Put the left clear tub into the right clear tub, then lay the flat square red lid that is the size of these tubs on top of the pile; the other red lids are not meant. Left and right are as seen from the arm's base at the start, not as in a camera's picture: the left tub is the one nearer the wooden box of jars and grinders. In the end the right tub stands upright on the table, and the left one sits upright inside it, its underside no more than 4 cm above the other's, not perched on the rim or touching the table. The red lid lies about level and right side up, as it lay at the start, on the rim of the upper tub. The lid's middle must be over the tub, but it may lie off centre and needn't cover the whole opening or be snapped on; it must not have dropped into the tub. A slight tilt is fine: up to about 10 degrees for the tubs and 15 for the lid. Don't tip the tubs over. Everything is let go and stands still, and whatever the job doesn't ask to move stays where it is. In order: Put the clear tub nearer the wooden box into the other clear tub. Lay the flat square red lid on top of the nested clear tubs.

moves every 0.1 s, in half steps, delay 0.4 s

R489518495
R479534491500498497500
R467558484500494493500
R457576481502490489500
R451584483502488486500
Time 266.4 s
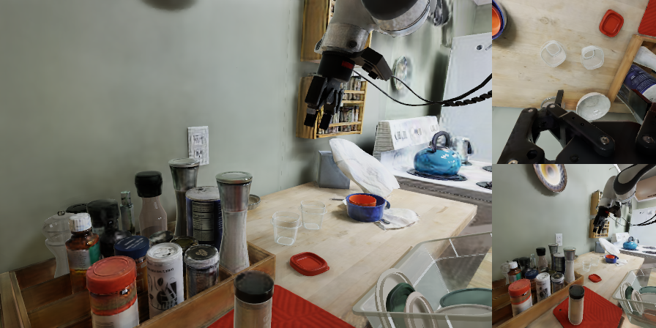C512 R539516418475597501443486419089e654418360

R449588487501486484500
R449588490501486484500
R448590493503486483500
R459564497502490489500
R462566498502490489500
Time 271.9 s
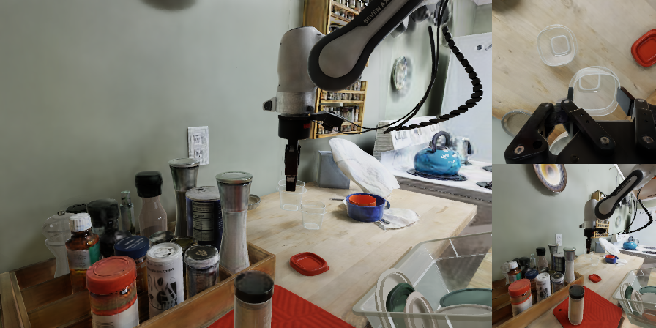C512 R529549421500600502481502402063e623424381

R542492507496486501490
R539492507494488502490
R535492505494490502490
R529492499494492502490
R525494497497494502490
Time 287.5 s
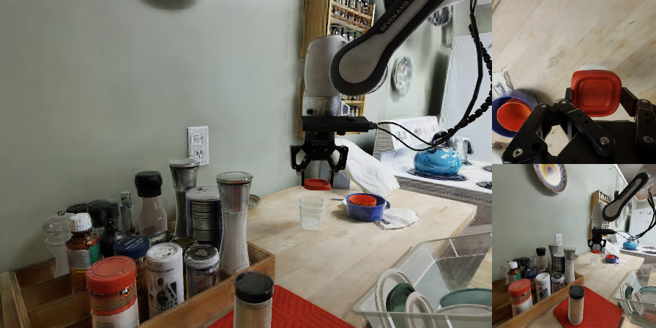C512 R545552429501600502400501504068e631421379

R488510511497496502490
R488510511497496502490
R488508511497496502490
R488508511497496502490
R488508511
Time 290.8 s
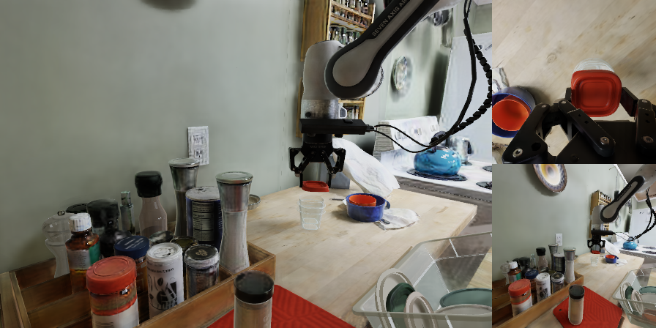C512 R544554432500600500400500503068e628422381

R493528505
R493520505
R493512505
R493510505
R493510505
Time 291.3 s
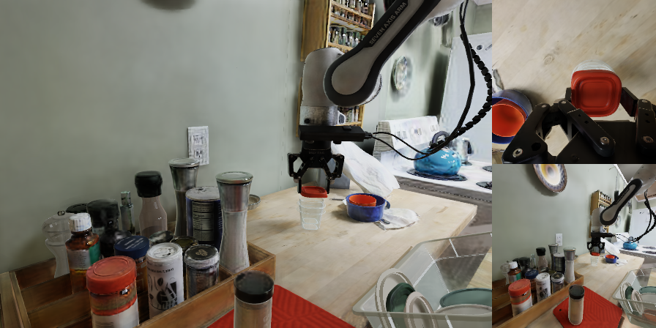C512 R543558432500600500400500503068e626423382

R495510506
R495516506
R495522506
R495518506
R496512505
R496506505
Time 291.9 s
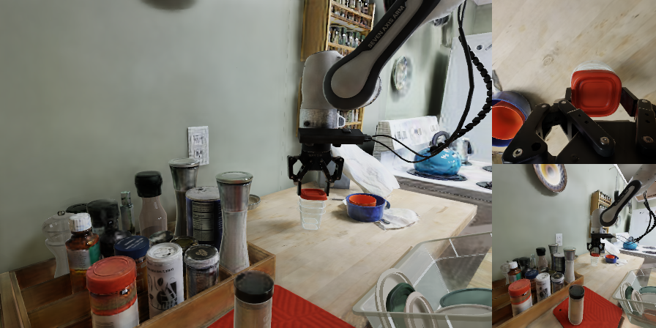C512 R543560432500600500400500503068e625423383

R496502505
R496502505500496500521
R496502505500496500521
R498502504500496500521
R498502504500498500513
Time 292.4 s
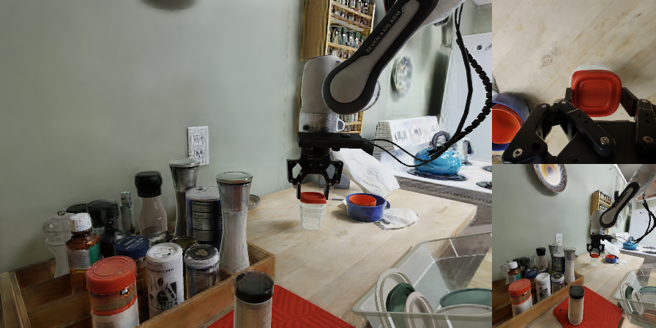C512 R543562432500600500400500503068e624424384

hold
hold
hold
hold
hold
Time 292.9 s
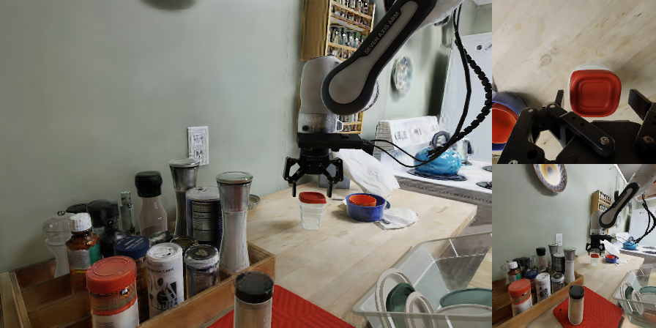C512 R543562432500600500400500502089e623424384

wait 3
R502478499
R502458499
R502422499
R508390497
R511384495
R511390492
R514428488
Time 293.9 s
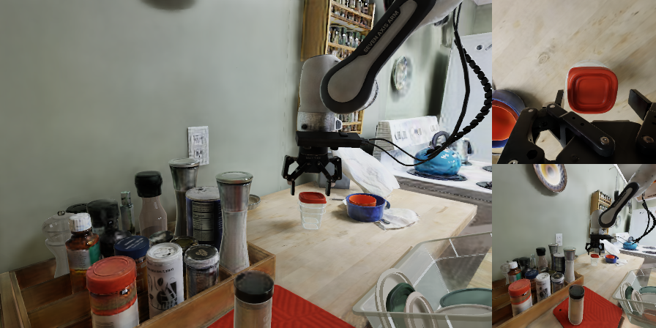C512 R542560433499600500400499501089e624424384

R512460486
R511486487
R511496487
R509498489
R509498489
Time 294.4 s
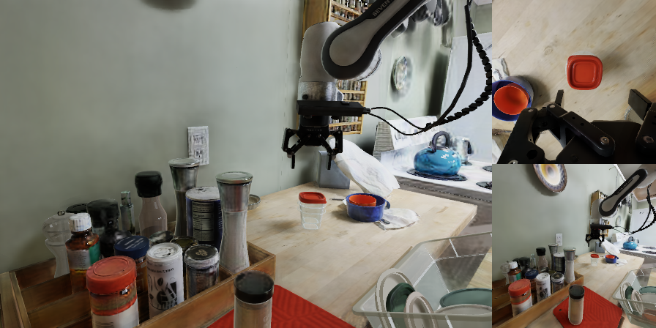C512 R541543434499600501400499501089e632421379

R507498490
R504496492
R501496494
R500496497
R500496497
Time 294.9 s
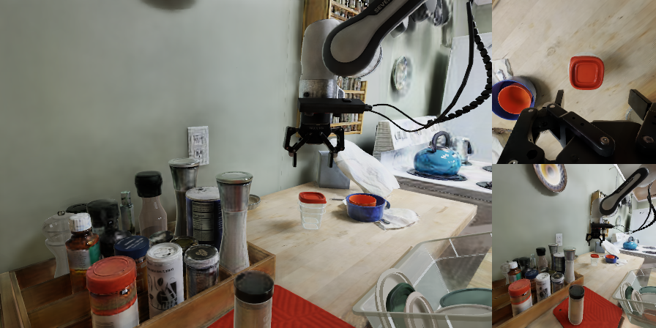C512 R542542433500600501400500501089e633420378

hold
hold
hold
hold
hold
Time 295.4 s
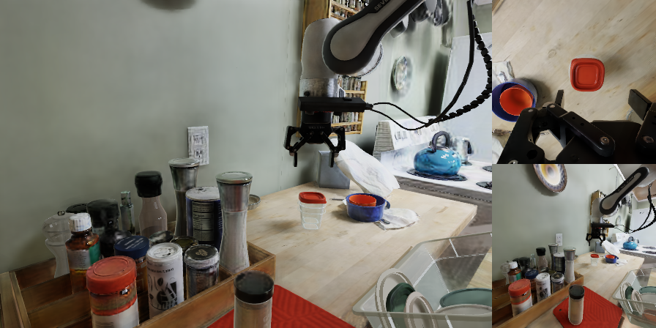C512 R543542433500600500400500501089e633420378

hold
hold
hold
hold
hold
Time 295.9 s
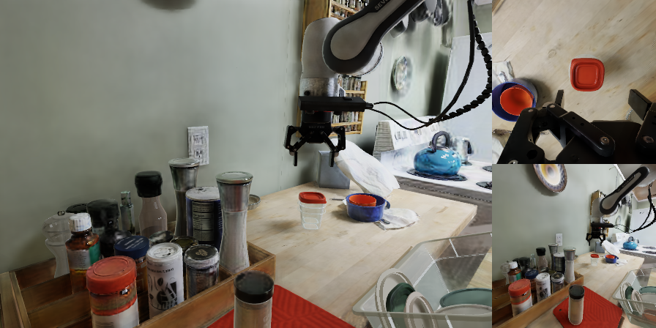C512 R543542432500600500400500501089e633420377

hold
hold
hold
hold
hold
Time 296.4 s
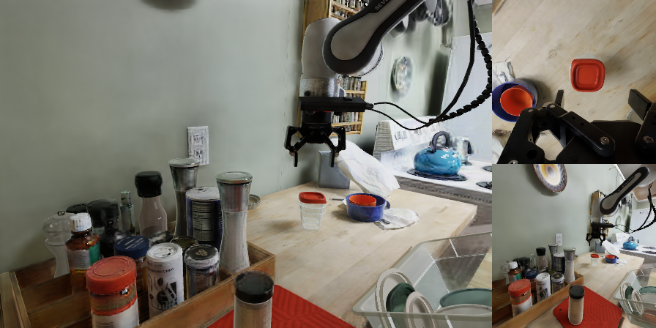C512 R543542432500600499400500501089e633420377

done
